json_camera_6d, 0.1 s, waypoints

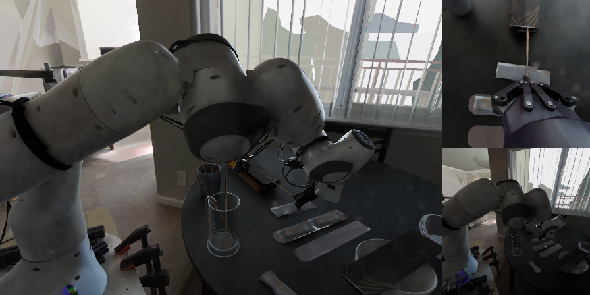R 270 197 890, -26 63 73, 87 -18 46, 0. Camera 562, 1 -92 -39
{"arm": {"position": [0.270, 0.197, 0.890], "rotation": [-0.419, -0.753, 0.508, 0.871, -0.175, 0.458], "gripper": 0.000}}

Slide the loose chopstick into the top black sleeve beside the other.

{"arm": {"position": [0.265, 0.194, 0.895], "rotation": [-0.410, -0.731, 0.546, 0.884, -0.172, 0.434], "gripper": 0.000}}
